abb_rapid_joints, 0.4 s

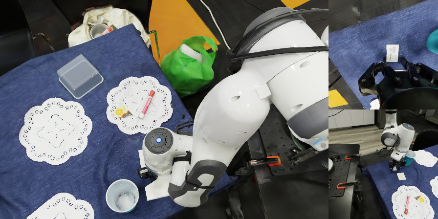R joints 20 44 -8 -128 33 171 67, 488 65 10, 0 1 -100, 100 6 0, 54. Camera 515 322 1090, -6 -42 -91, -99 15 0
MoveAbsJ [20.3,44.4,-7.5,-128.1,33.3,170.8,67.3], vmax, fine, tool0;
g_MoveTo 53.9;

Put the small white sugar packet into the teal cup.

MoveAbsJ [20.4,44.5,-7.7,-128.0,33.1,170.6,67.4], vmax, fine, tool0;
g_MoveTo 0.3;
